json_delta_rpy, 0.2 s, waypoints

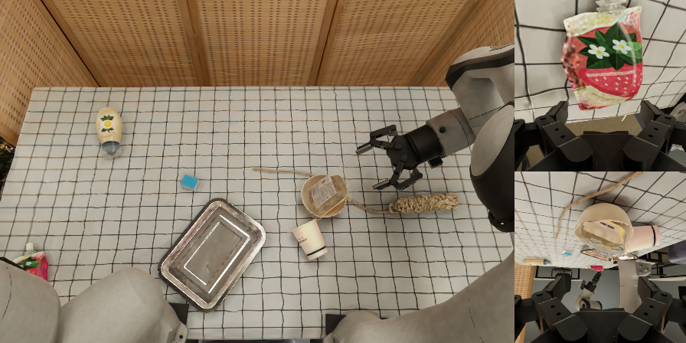R 378 -235 153, -33 83 -45, -92 -38 -2, 85. L 57 566 49, -40 -40 -82, 30 -91 30, 85. Camera 62 5 866, 38 2 -93, 7 -100 1

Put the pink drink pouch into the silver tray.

{"right": {"position": {"x": 0.2, "y": 0.0, "z": 0.0}}, "left": {"position": {"x": 7.8, "y": -9.1, "z": -15.6}, "rotation": {"roll": 5.4, "pitch": -0.5, "yaw": 0.7}}}
